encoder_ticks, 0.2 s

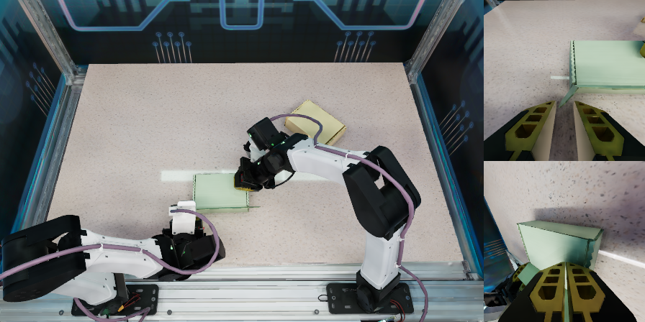R joints 37 108 69 -28 -27 42, 283 7 52, -2 57 -82, 2 -82 -57, 0. L joints -72 79 21 -10 -51 -62, 191 141 35, 82 2 -58, 2 -100 -1, 24. Camera -163 7 951, 50 -1 -86, -1 -100 0
2471,3281,2832,1726,1738,2520,0,1233,2944,2285,1932,1463,1341,24

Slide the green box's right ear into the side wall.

2474,3288,2835,1720,1744,2527,0,1228,2964,2300,1930,1462,1334,24
